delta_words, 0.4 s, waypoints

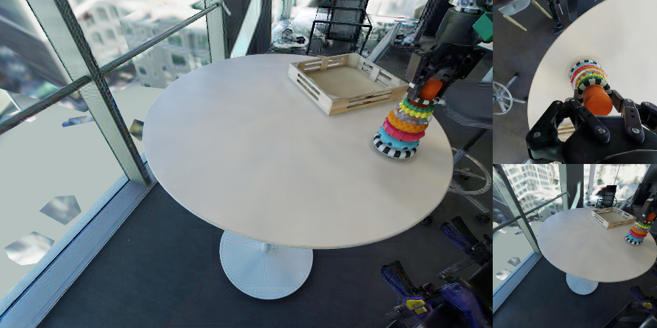R 406 280 482, 2 100 -3, -99 1 -15, 60. Camera 443, 0 73 69, 100 -1 0

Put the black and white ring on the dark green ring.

R down 5 away 1 tipaway 2 tipleft 1 close 40
